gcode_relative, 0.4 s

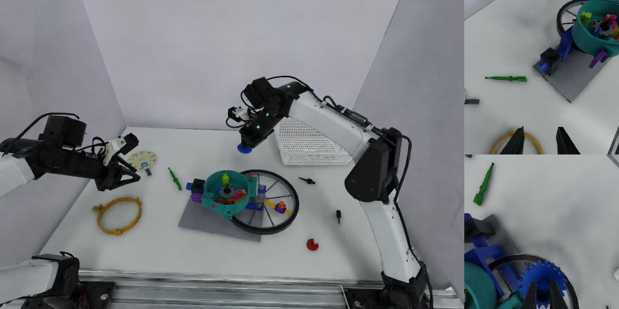R 402 -35 210, 33 35 -88, 75 -66 1, 12. L 248 282 211, 44 -60 -67, -81 -59 -1, 25. Camera -174 11 666, 75 0 -66, 2 -100 2

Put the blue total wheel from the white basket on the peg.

T1 G91 G1 X-41.3 Y31.3 Z-12.2 A-2.4 B2.8 C4.5 S0.0
T2 G91 G1 X0.0 Y0.0 Z0.0 A0.0 B0.0 C0.0 S24.1
